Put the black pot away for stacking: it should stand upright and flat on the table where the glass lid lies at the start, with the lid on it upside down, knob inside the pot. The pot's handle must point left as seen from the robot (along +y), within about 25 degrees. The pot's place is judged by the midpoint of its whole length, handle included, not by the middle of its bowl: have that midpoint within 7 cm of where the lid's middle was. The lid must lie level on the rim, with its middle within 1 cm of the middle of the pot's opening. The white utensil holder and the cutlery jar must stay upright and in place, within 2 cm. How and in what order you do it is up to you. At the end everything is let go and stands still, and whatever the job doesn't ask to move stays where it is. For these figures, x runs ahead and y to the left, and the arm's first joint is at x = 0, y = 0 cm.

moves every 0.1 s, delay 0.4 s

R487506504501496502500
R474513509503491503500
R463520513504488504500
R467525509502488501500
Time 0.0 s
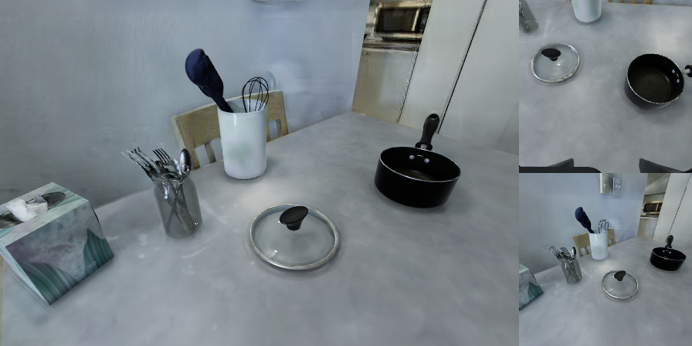C532 R600535316451570552571498570073

R469531507500487500500
R470531507501487501500
R466531508501486502500
R464534508501485502500
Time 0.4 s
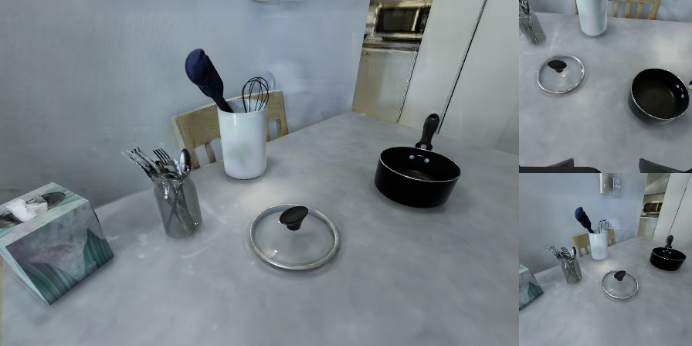C532 R592535320444564552567498574073

R462534507501484502500
R463534507502484502500
R463533506502484502500
R464533506502484502500
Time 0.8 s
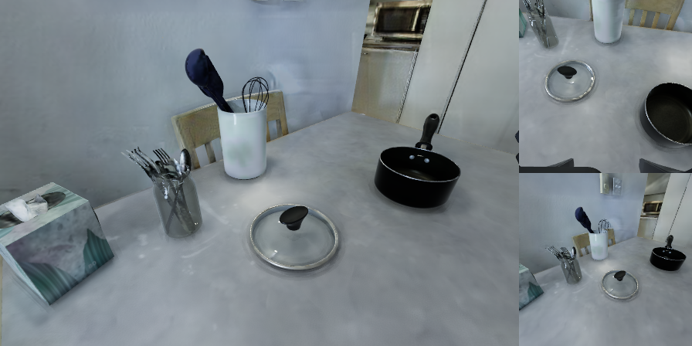C532 R585539323438562549561499579073

R464532505501484503500
R463530506502484503500
R462526507502484504500
R460522508503484505500
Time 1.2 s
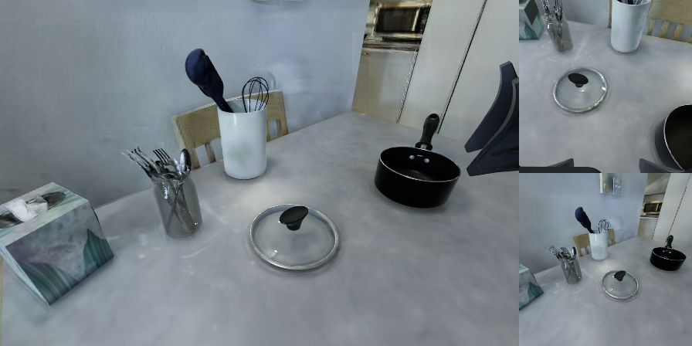C532 R573547327429557541549499587073

R459518509504484507500
R459518509504484507500
R460520508503484506500
R460522507502484506500
